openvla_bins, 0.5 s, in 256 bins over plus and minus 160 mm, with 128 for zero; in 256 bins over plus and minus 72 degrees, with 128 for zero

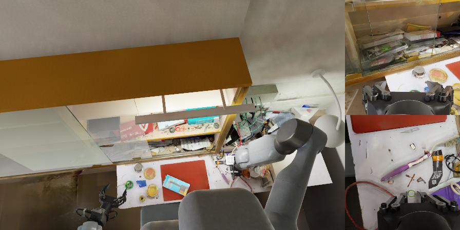R 332 313 1414, 2 44 90, -3 -90 44, 24. L -272 357 1287, 21 -47 86, 97 21 -12, 89. Camera 1423, -2 -44 -90

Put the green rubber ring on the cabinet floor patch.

126 127 128 128 128 128 34 128 128 128 128 128 128 255
